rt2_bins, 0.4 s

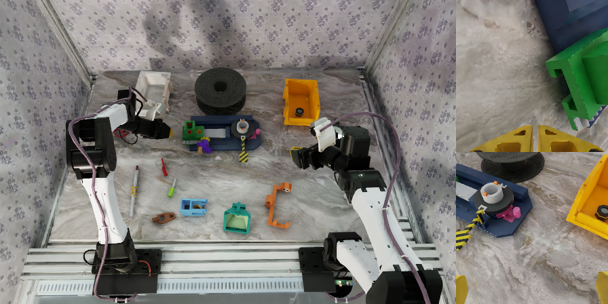R 294 -229 189, 74 42 -53, 49 -87 -1, 80. L 434 215 34, 16 -69 -71, -38 -70 60, 0. Camera -161 -6 947, 49 1 -87, -1 -100 -1

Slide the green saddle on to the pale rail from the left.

0 128 128 128 128 128 128 35 128 125 127 128 128 129 255
